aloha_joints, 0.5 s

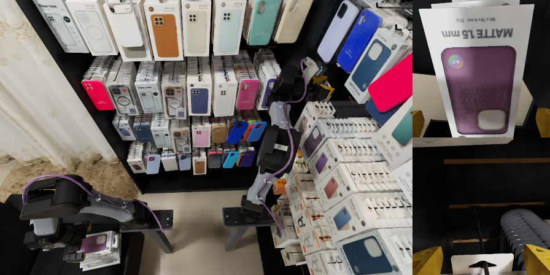R joints -18 98 82 37 73 -20, 350 -493 717, -4 -99 11, -100 4 -1, 63. L joints 101 116 50 -26 -1 5, -58 482 223, -1 -4 -100, 99 11 -2, 92. Camera -245 -3 1192, 60 -5 -80, -5 -100 2
[1.765, 2.019, 0.866, -0.462, -0.020, 0.090, 0.99, -0.322, 1.703, 1.425, 0.654, 1.273, -0.351, 0.68]

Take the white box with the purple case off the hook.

[1.766, 1.930, 0.899, -0.571, -0.016, 0.091, 1.00, -0.322, 1.703, 1.425, 0.647, 1.266, -0.345, 0.69]
